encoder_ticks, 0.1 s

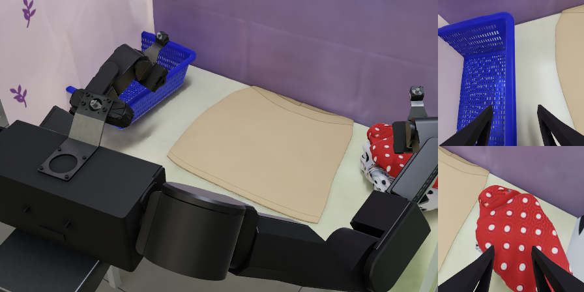R joints -46 36 2 -58 -34 37 66, 724 -435 170, 66 17 -73, 34 -93 9, 45. L joints 41 -13 -13 78 8 -7 -73, 740 229 146, 69 3 -72, -20 -95 -23, 53. Torso joints 100. Base. Camera -347 -442 1027, 68 30 -66, 41 -91 0
1524,2452,2067,1385,1667,2474,2794,45,2509,1901,1905,2937,2142,1968,1220,53,100,0,0,2048

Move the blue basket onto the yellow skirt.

1519,2455,2072,1397,1673,2480,2789,46,2509,1901,1894,2929,2143,1972,1221,53,100,0,0,2048
